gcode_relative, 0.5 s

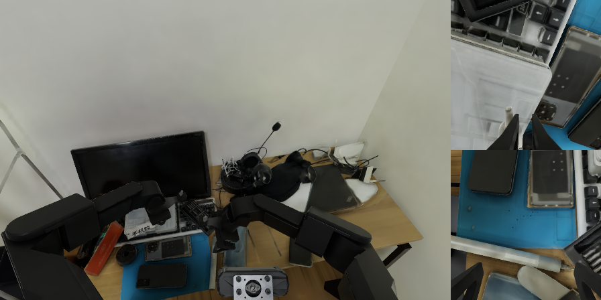R 381 74 92, -12 52 -84, 99 17 -3, 83. L 451 262 90, -1 0 -100, -89 -46 1, 12. Camera -24 31 946, 69 0 -72, -1 -100 -1

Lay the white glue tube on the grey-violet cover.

T1 G91 G1 X-8.0 Y-68.0 Z20.5 A-0.2 B0.0 C-0.1 S83.7
T2 G91 G1 X-3.3 Y19.7 Z5.3 A0.1 B-0.5 C-2.3 S54.2
